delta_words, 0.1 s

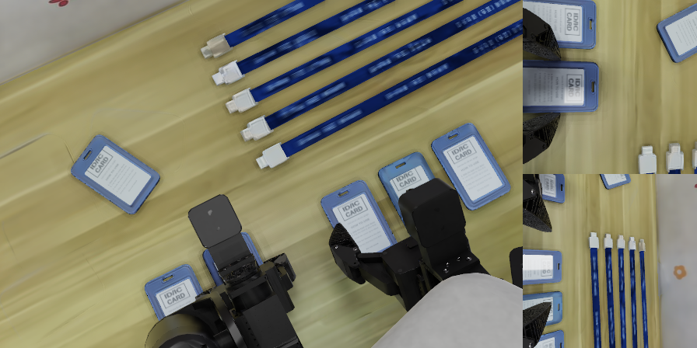R 132 889 146, -28 77 58, 90 1 44, 87. L -26 1009 70, -11 96 24, 90 -1 44, 68. Camera 1020, 0 98 21, 100 0 0

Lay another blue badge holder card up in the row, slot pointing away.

R right 0 tipaway 0 open 1 L right 1 down 2 near 3 tipaway 0 close 12
